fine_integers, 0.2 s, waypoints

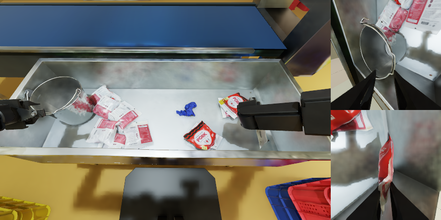R 440 -404 136, -16 -65 -74, -19 -72 67, 15. L 463 545 249, 65 5 -76, -76 -5 -65, 40. Base. Camera 217 25 682, 50 1 -87, 1 -100 -1
44020,-40378,13569,23944,-3074,-1125,1521,46284,54522,24892,-18598,17366,-6433,3974,0,0,0

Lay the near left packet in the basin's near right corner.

44101,-40632,13566,23869,-3170,-1140,0,45898,54555,24390,-18746,17411,-6329,4002,0,0,0
